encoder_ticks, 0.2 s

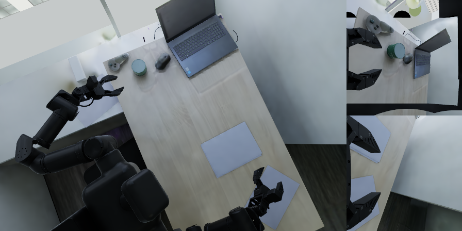R joints -12 -24 -12 -117 -10 70 29, 587 -337 144, 78 22 -58, 27 -96 -1, 108. L joints 77 15 60 -128 46 15 -31, 183 525 109, 79 -1 -62, -1 -100 0, 65. Camera 254 87 1375, 6 9 -99, 83 -56 0
1910,1773,1913,715,1935,2842,2378,108,2921,2218,2725,591,2574,2219,1694,65

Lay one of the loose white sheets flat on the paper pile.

1910,1773,1913,715,1935,2842,2378,108,2942,2207,2744,637,2574,2197,1650,61
